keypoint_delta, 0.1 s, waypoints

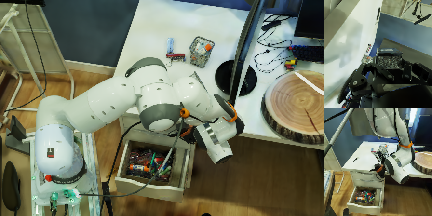R 104 1350 983, -36 6 93, -39 -92 -9, 79. Camera 1476, 0 83 56, 100 0 0

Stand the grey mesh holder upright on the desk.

R503505501516442509492567494
